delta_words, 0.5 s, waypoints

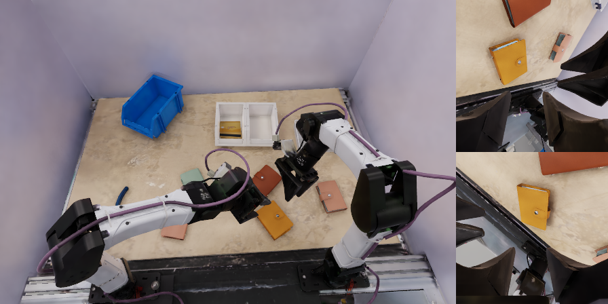R 189 734 318, -42 86 -30, 73 51 46, 49. L 86 733 277, 54 75 37, 62 -66 42, 49. Camera 864, -1 84 54, 100 1 0

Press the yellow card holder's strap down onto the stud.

done
